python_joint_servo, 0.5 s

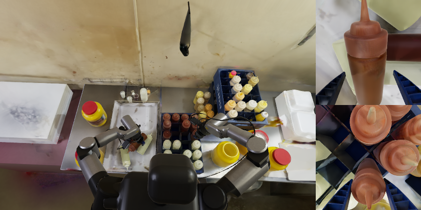R joints 88 -145 -76 -98 79 -46 79, 409 -258 186, 14 16 -98, 76 -65 0, 54. L joints -56 50 -63 -91 -107 -74 78, 363 160 97, -5 -9 -99, 61 79 -10, 86. Camera 4 28 1359, 47 0 -88, 4 -100 2
right.servo_j([1.539, -2.526, -1.320, -1.714, 1.384, -0.803, 1.381])
right.gripper.move(0.054)
left.servo_j([-0.980, 0.881, -1.097, -1.591, -1.874, -1.293, 1.356])
left.gripper.move(0.086)

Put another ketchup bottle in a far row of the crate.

right.servo_j([1.609, -2.587, -1.297, -1.657, 1.414, -0.729, 1.380])
right.gripper.move(0.072)
left.servo_j([-1.002, 0.879, -1.167, -1.574, -1.865, -1.230, 1.345])
left.gripper.move(0.014)
